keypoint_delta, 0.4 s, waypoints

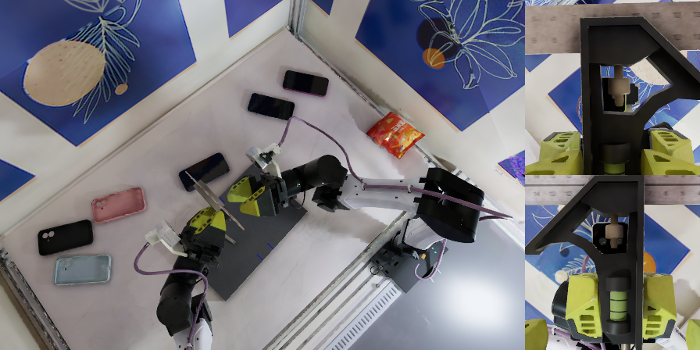R -49 685 151, -88 -25 -40, -43 77 46, 66. L -92 678 129, 45 -28 85, 42 -77 -48, 27. Camera 999, 0 96 29, 100 0 0

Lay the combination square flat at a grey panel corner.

R487502489502497497499505501 L500500500488521513512479487
